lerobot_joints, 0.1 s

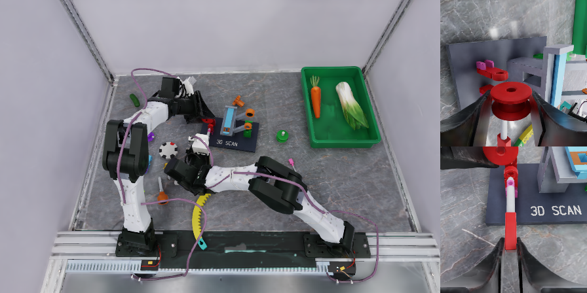R joints 69 137 95 -6 73 47, 327 123 54, 96 -17 -24, -18 -98 -1, 12. L joints -9 118 83 -16 38 -25, 450 111 86, 38 -69 -62, -13 -70 70, 43. Camera -149 24 948, 48 4 -88, 1 -100 -4
{"right_j1.pos": 68.7, "right_j2.pos": 136.5, "right_j3.pos": 95.2, "right_j4.pos": -5.9, "right_j5.pos": 73.0, "right_j6.pos": 46.8, "right_grip.pos": 15, "left_j1.pos": -8.8, "left_j2.pos": 117.7, "left_j3.pos": 83.0, "left_j4.pos": -16.5, "left_j5.pos": 37.7, "left_j6.pos": -25.0, "left_grip.pos": 53}

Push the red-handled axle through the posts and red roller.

{"right_j1.pos": 68.7, "right_j2.pos": 136.5, "right_j3.pos": 95.2, "right_j4.pos": -5.9, "right_j5.pos": 73.0, "right_j6.pos": 46.8, "right_grip.pos": 8, "left_j1.pos": -9.1, "left_j2.pos": 118.1, "left_j3.pos": 83.2, "left_j4.pos": -16.6, "left_j5.pos": 37.6, "left_j6.pos": -25.3, "left_grip.pos": 35}
